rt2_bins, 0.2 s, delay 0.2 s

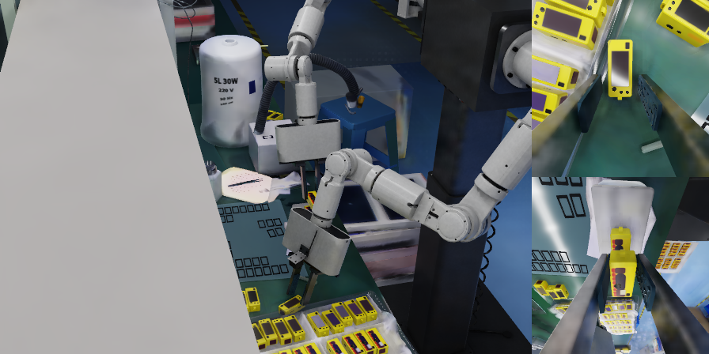R 419 7 128, -1 29 -96, -100 -2 0, 24. L 520 271 35, 29 16 -94, 46 -89 -1, 36. Camera 848 1415 1064, -18 -84 -52, -98 22 0

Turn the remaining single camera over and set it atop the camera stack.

0 128 127 123 128 128 128 255 128 128 127 128 126 128 255
